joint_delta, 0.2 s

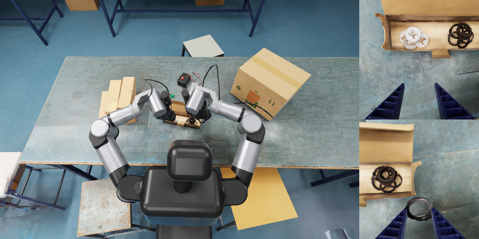R joints -114 -49 79 -88 -97 95 -14, 428 -113 132, 24 -18 -96, -18 -97 14, 37. L joints -100 60 -63 -100 96 88 34, 417 87 140, 24 -15 -96, -19 -98 10, 47. Camera -123 -6 1112, 49 2 -87, 2 -100 -2

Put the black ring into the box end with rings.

R490562528582504481480489 L537570533411527455482501
